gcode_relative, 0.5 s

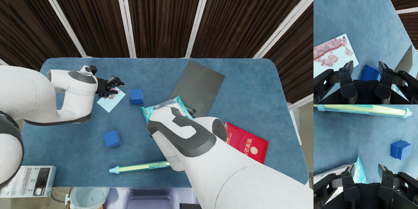R 384 -31 113, 15 48 -86, -19 87 45, 50. L 618 183 64, 33 -56 -76, 39 -65 65, 54. Camera 223 -23 831, 38 1 -92, 5 -100 1

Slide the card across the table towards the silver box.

T1 G91 G1 X0.4 Y-0.3 Z-0.3 A0.0 B0.0 C0.0 S50.0
T2 G91 G1 X-0.2 Y0.6 Z0.4 A-0.3 B0.0 C0.2 S53.5
